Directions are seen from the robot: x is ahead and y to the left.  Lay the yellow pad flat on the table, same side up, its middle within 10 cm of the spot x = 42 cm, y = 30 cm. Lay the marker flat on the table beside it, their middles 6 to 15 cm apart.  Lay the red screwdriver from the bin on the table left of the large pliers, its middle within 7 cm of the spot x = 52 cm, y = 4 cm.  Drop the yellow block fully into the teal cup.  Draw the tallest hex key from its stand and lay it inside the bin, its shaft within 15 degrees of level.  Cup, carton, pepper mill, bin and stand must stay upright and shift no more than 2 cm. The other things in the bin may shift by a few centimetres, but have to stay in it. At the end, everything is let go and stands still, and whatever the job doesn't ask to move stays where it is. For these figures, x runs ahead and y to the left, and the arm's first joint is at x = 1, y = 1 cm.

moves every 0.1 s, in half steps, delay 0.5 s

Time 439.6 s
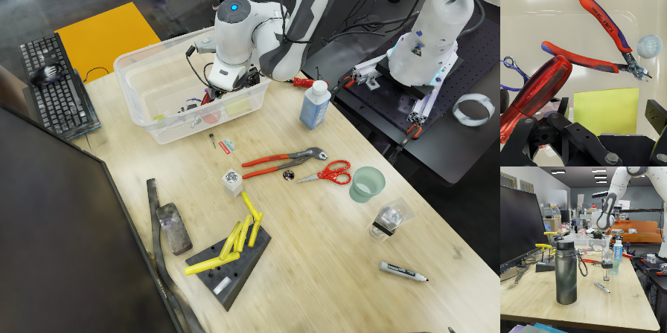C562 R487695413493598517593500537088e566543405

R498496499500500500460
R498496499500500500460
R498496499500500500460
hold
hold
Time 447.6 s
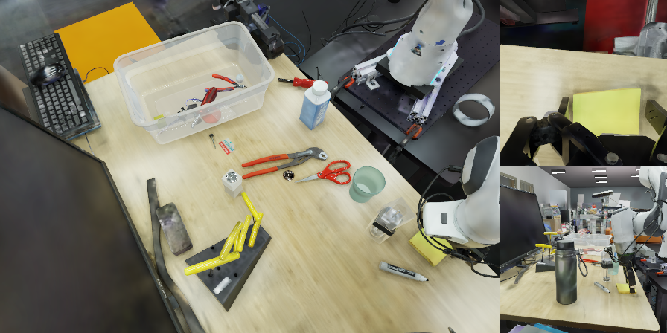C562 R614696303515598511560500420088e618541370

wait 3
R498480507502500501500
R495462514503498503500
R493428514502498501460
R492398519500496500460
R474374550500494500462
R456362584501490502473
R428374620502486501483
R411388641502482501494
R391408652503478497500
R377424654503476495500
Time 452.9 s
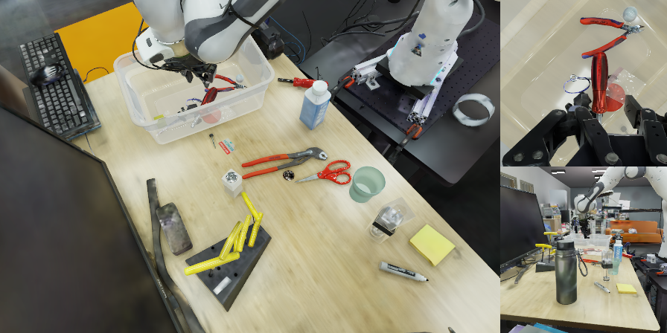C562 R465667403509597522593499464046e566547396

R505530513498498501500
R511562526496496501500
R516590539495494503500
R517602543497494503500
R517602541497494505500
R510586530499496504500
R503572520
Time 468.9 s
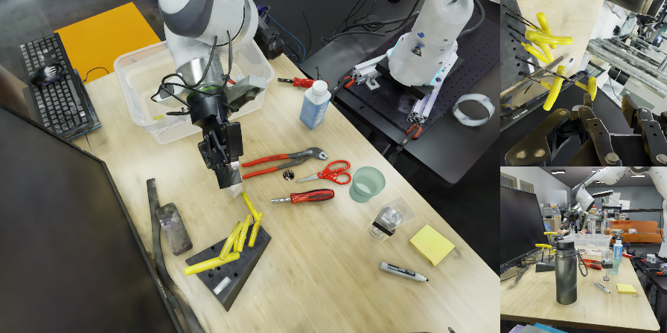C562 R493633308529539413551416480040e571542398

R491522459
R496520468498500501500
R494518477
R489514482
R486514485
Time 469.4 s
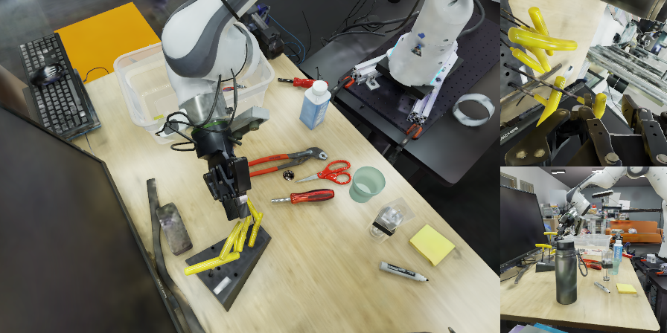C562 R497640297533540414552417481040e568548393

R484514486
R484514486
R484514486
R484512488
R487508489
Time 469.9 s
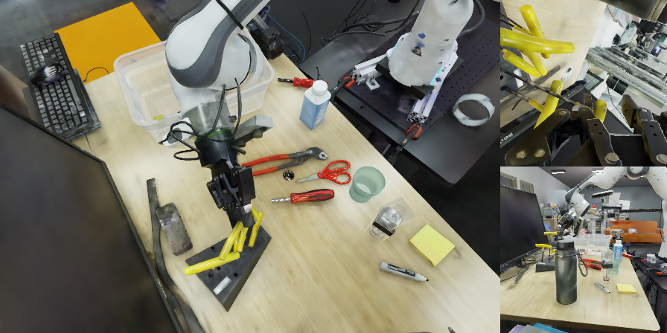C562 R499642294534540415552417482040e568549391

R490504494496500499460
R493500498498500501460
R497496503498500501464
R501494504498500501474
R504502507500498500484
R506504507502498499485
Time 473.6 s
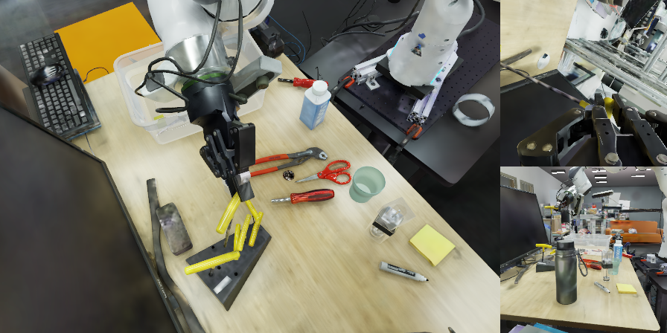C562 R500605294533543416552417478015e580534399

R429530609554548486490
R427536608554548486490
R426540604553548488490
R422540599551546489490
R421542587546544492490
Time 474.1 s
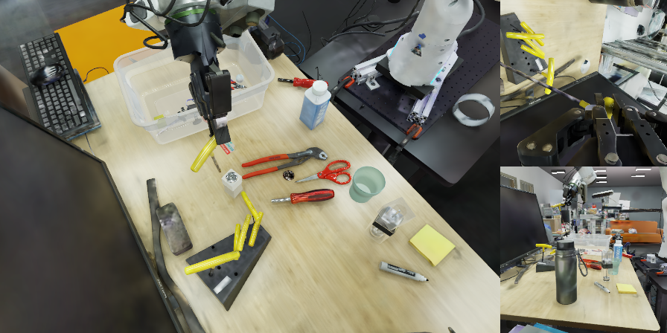C562 R490601316521566428538427443015e586529405

R418546575542542493490
R417556571538540494490
R416564574538540494490
R410576583538542496490
R406586591540546496490
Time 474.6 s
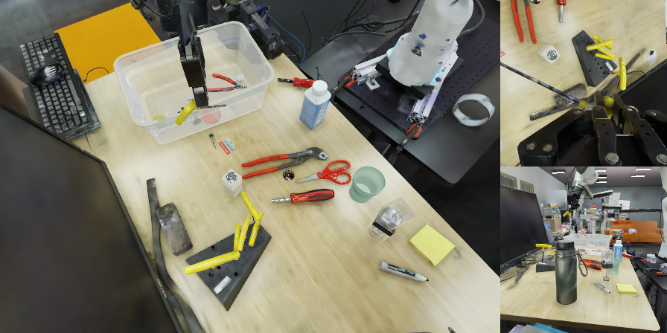C562 R480612342512587453512452413015e585529407

R403594596543546497490
R400598598543548497490
R398600599543548499490
R398602599543548499490
R398604601542546502490
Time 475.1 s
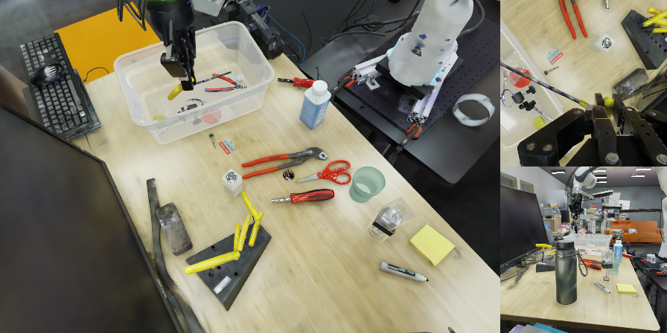C562 R470625363509596475486477404015e579533403

R401608602542546502490
R407612596540544502490
R412614591539542500490
R419616571533536502490
R421618554528530503490
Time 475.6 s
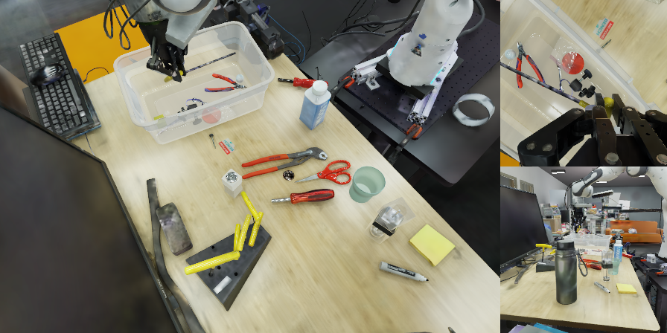C562 R458644388509600500457504410015e568545398

R436612523517520504490
R449606501509512502490
R462588483502506501490
R470574471
R481556468496500501490
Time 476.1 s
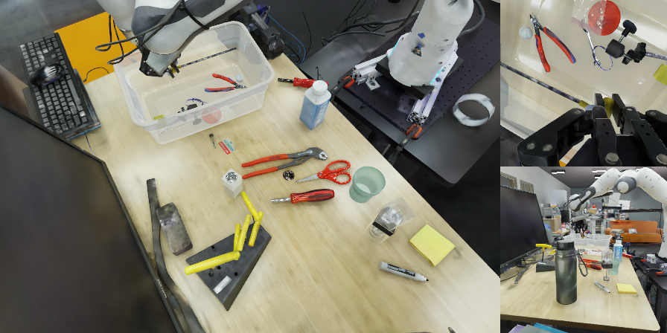C562 R447666410513597521435525428015e554565396

R490542468
R488528468494500502490
R485516467493500504490
R483510465493500504490
R481508466493500504490
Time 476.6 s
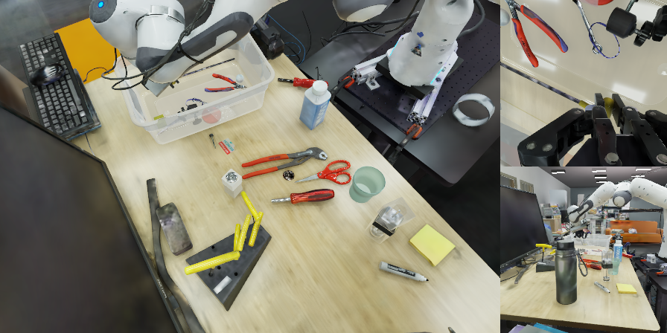C562 R442683417515594530430531436015e547581397

R481508466493500504524
R481508466493500504524
R484508469493500504524
R488508476493502504521
R493506487494502502511
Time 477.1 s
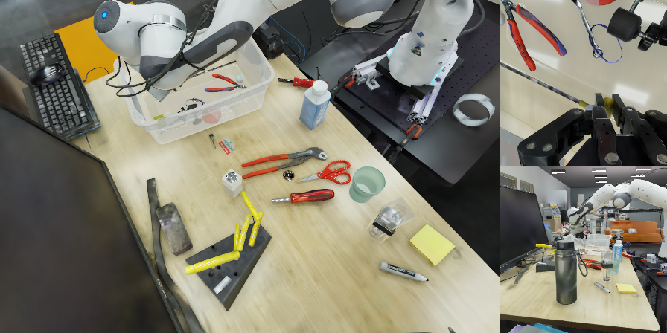C562 R443687417516594531431533436015e547584397

R495504497
R499502502
hold
hold
R503498497
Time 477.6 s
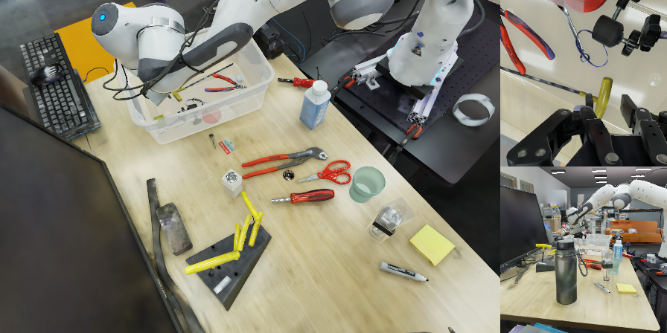C562 R441687413514595528430530435038e547585397

R503498497
hold
hold
hold
hold
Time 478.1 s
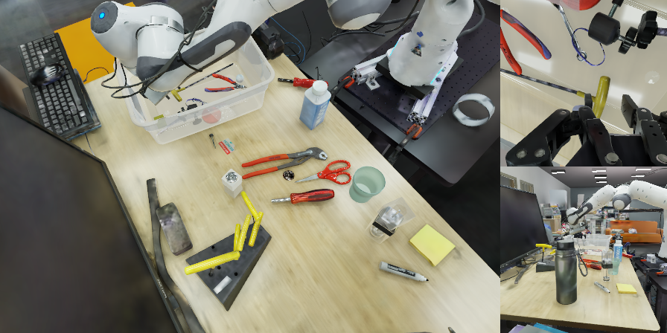C562 R441688413514595527430529435039e546586398

hold
hold
hold
R503498503
R503498503
R503498503
R503498503
R503498503
R503498503
R503498503
R503498503
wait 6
R506480500504498499500
R511460503505496497500
R503430489499488498500
R493406475492480502500
R486404460484454502500
R485410452480434501500
R485438442473412501500
R487466435471398501500
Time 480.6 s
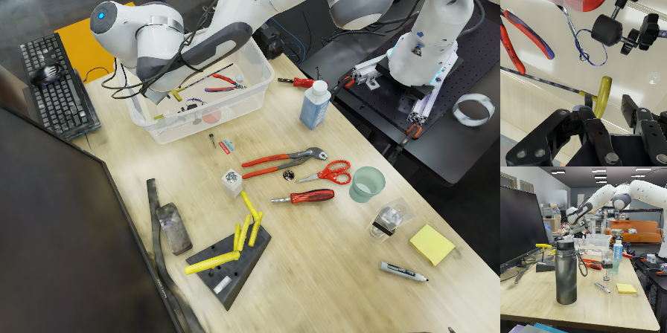C562 R441686413515595528431530435039e547584397

R487488433469390502500
R487500435470388504500
R485504444470396506500
R485504450472404505500
R486500462477424506500
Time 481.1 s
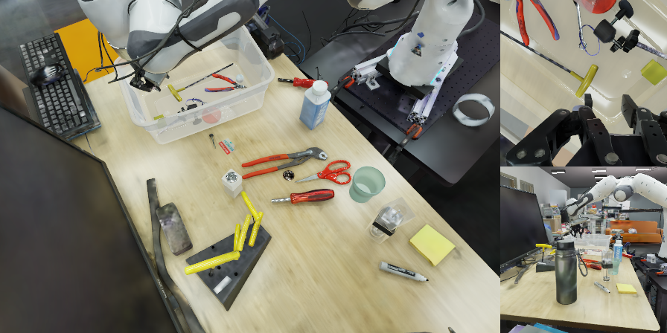C562 R438670405506597522458522412039e550573396

R486496471481442507500
R487494481487466507500
R488494487489482507500
R489494490493494506500
R490496492493498506500
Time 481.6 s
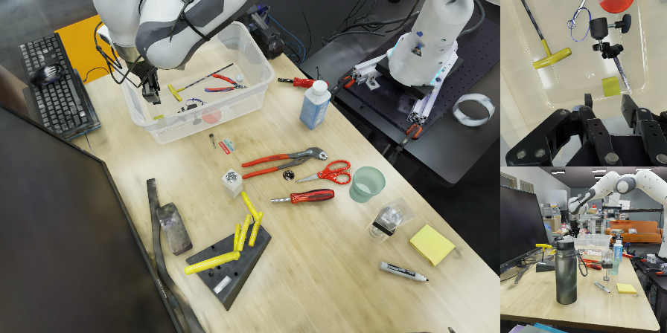C562 R436671393497600505522506403039e552566400

R488496495493500506500
R489496497493500506500
R491496498495500503500
R494496502
R498496501
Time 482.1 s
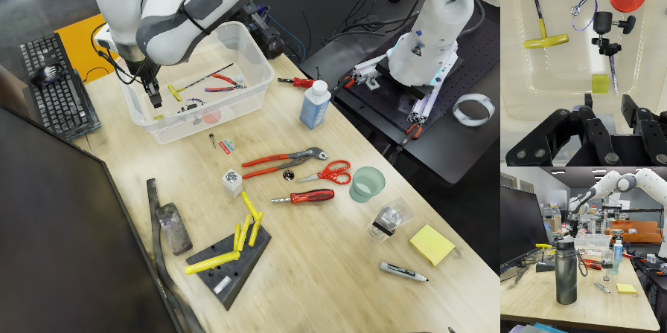C562 R436671391496600500541501409039e552564402

hold
hold
hold
hold
hold
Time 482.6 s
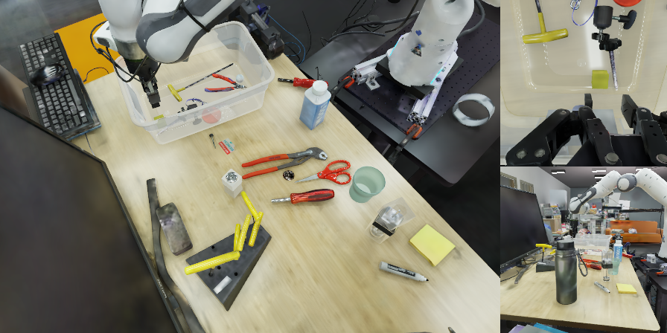C562 R435670390494600497541500409039e552563403

hold
R491516496498498501500
R483530492496496501500
R481558490496494501500
R478584493497494503500
R477598498
R475598498
R473586499
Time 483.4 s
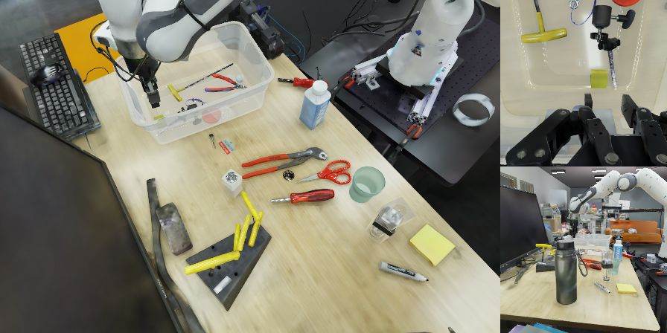C562 R435670390494600496541499409039e551564404

R470570495
R470556495
R470550495
R479542499502500501500
R486536504506500498500
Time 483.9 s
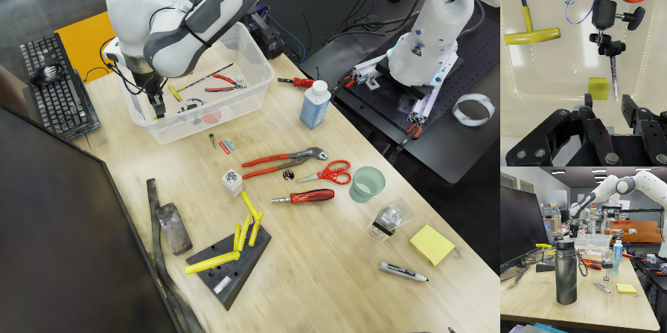C562 R435682389494600494544498410039e549569404

R486528504
R484520502
R484514502
R484512502
R484512502
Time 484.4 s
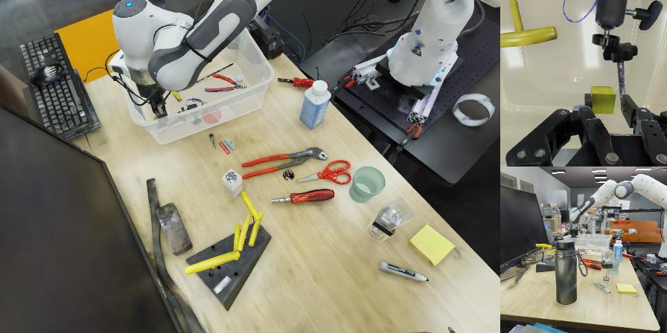C562 R435691389494600495544498410039e547575404

R484510502
R486508504
R490506503
R494506502502500501461
R496504501502500501461
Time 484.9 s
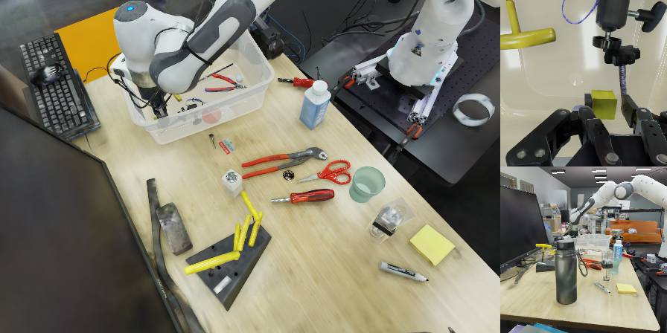C562 R435693389495600495544498410039e547576404

R501506502502500501465
R501504502502502501471
R501504504501502502471
R501504504501502502471
R501504504
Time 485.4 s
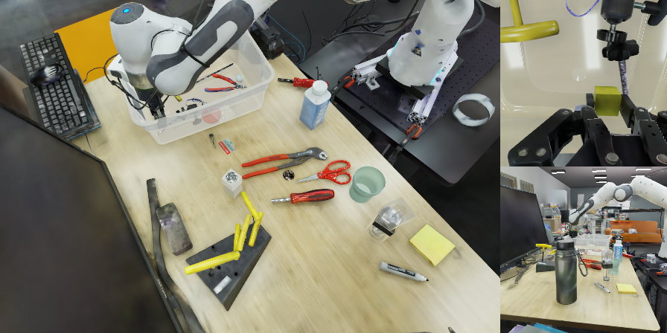C562 R433693389495600496544499410032e546579403

R501504504
R501504504
R501504504
R501504504
R501504504
R501504504
R501504504
R501504504
R501504504
R501504504
R501504504
R508488508504500499490
R514474513506500498490
R513446511
R511418512502500499490
R521384503498498501490
R536356495496496499490
R572340492497492497490
R607336491500486494490
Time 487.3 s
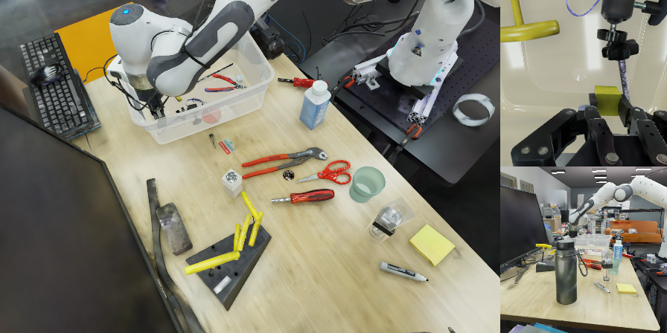C562 R433693390495600498545500410029e546578403

R637346487502482491490
R659356485502480491490
R672378478500478492490
R679396474498476492490
R685422466496476493490
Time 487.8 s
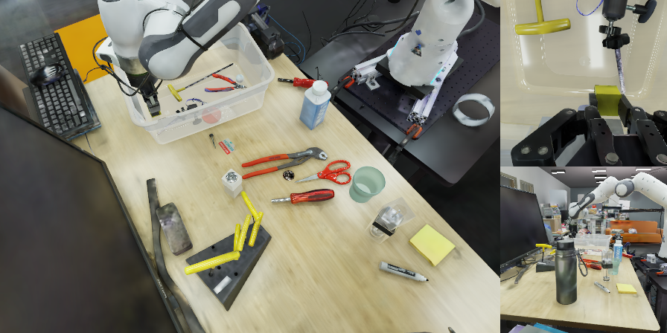C562 R433678390493600499545502411029e550569403

R688440459496476493490
R692458452497474495490
R693468446495474497490
R703476437496472499490
R711480431494472502490
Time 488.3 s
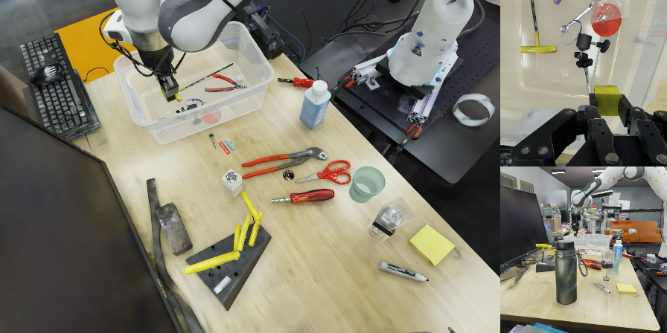C562 R451657385497600502553503416029e564547402

R720482424494474502490
R724484423492474502490
R726484425492474502490
R723484430493474504490
R721486434493474504490
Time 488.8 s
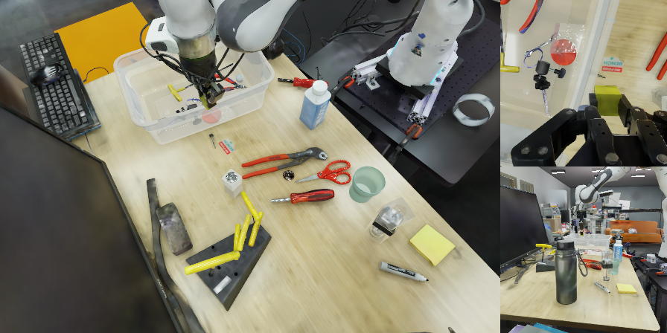C562 R478653374501600503565501424029e580533403

R719486435491472504490
R717490437491472504490
R714492440491472504490
R709500446491474506490
R701506448491474506490
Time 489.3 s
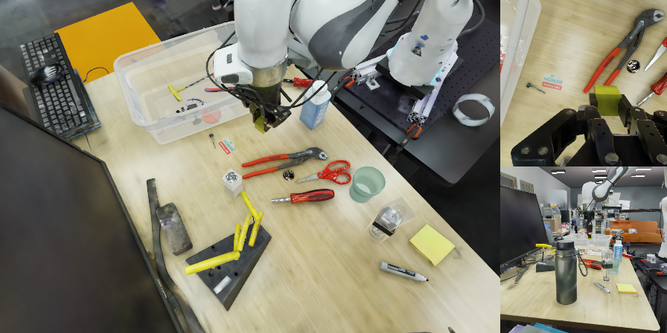C562 R511654357502600503576500435029e596524407

R679520458489478507490
R658534465489480507490
R620546483491484506490
R590556497493488506490
R551560507495492503490
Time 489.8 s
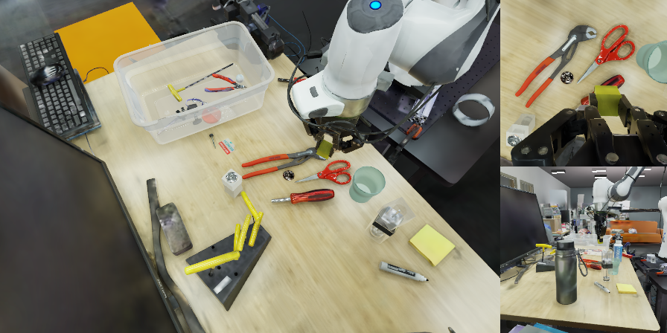C562 R546655341502600501586499448029e608520412

R528562511497494503490
R517554516
R515544519500496500490
R515524517
R514508515
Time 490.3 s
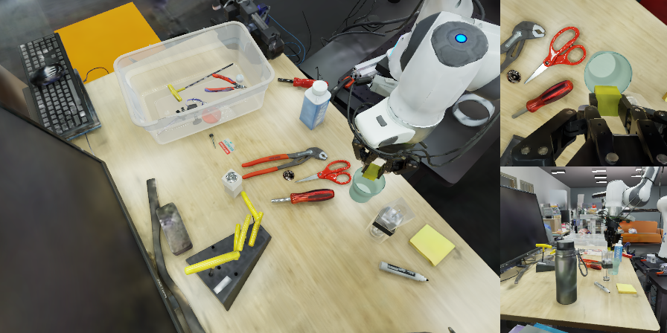C562 R569663332499600498591500458029e612520410

R511496510
R510492508
R510492508
R511492510
R511492512
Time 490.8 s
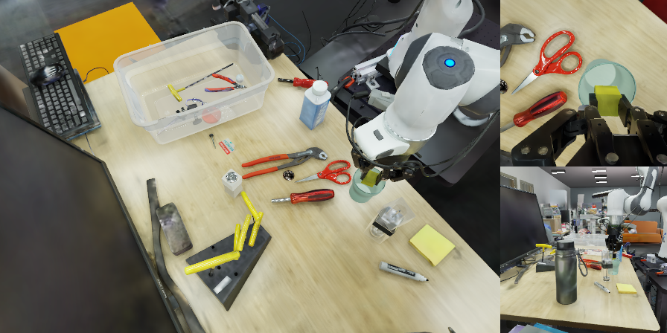C562 R571672333500600499591499459029e609522403

R512494513
R510492514
R505490511
R502490508
R499492504
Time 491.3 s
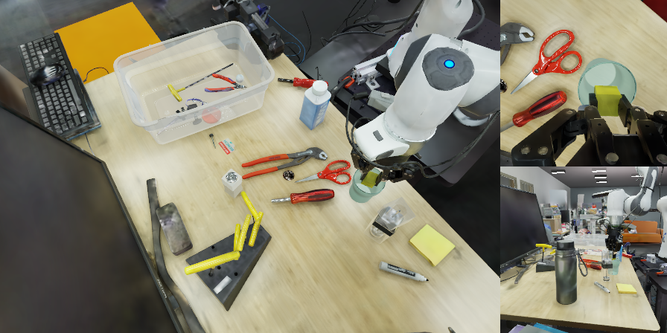C562 R571673332500600498591500459029e608522403

R498498501
hold
R498504499
R498504499
R498504499
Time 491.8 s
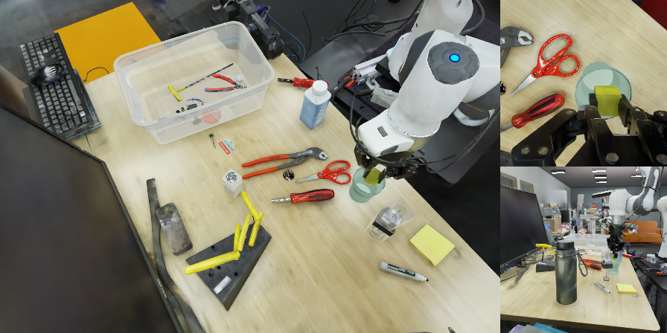C562 R573672334499600497591500459029e610521405

R499504498
R499504498
R499504498
R499504498
R499504498
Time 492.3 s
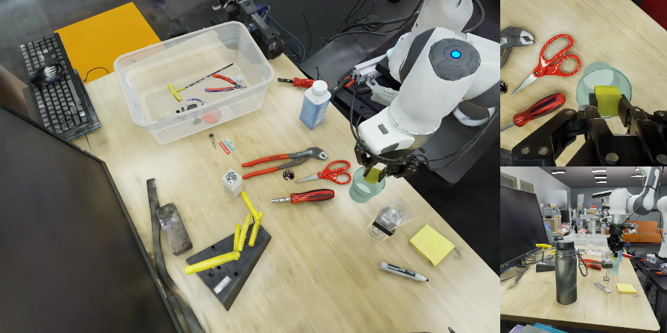C562 R573671334499600497592500460029e610521406

R499504498
R499504498
R499502496
R499502496
R497500497
R499500496
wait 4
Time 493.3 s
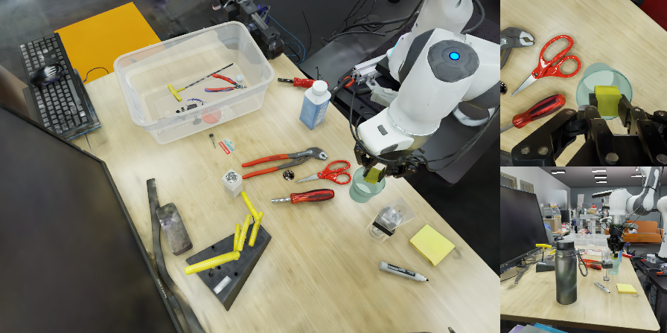C562 R573672334499600497592500460029e610521405

hold
R501498502500500500514
R501498502500500500511
R501498502500500500510
hold
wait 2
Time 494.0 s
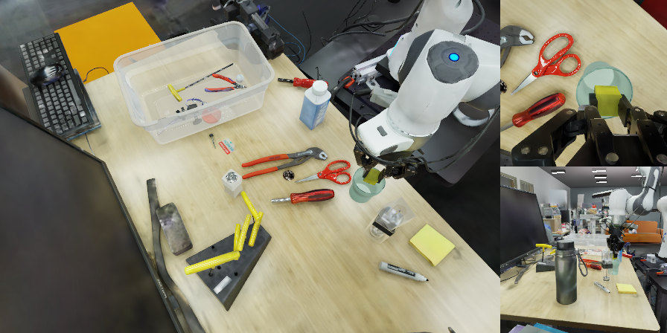C562 R572672334499600497592500460029e610521405

hold
hold
hold
hold
hold
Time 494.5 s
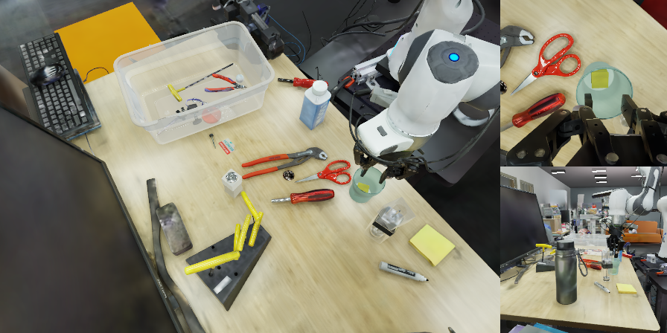C562 R572672334499600497592500460039e610521405

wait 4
R500482500
R500468500499500498500
R487440491
R474418480
R470420473
R472432472498502501500
R482460480
R491484490
R497498495
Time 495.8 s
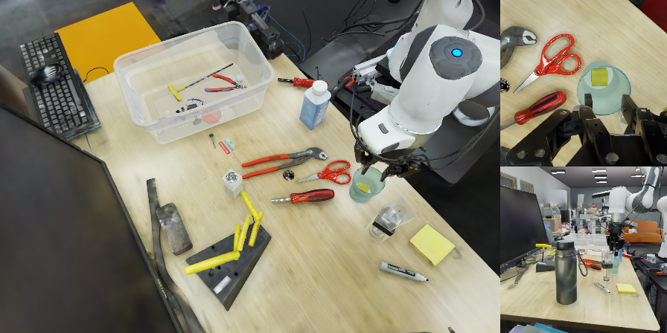C562 R572668334500600498592500460039e611520407

R498504499
R498504499
R498504499
R498504499
R498504499
